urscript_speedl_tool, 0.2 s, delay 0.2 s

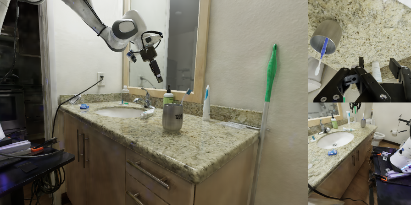R 30 -3 805, 43 90 -2, -2 3 100, 54. Camera 203, 0 13 99, 100 -3 0

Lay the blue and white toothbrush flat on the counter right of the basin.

speedl(in_tool([-0.112, -0.183, 0.058, 0.19, 0.09, 0.33]), a=5)
rq_move(96)
